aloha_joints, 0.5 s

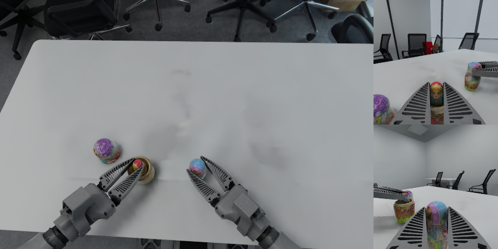R joints -107 -12 -4 -111 4 13 35, 407 -9 89, 71 69 -10, 70 -72 0, 49. L joints 116 17 -17 -122 -15 1 -41, 403 175 95, 77 -58 -26, -60 -80 1, 29. Camera 228 -6 745, 44 4 -90, 3 -100 -3
[2.020, 0.300, -0.295, -2.126, -0.254, 0.018, -0.717, 0.24, -1.867, -0.210, -0.073, -1.931, 0.071, 0.222, 0.611, 0.41]

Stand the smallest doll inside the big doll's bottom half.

[2.010, 0.299, -0.282, -2.101, -0.240, -0.002, -0.716, 0.19, -1.863, -0.212, -0.074, -1.922, 0.070, 0.222, 0.612, 0.35]
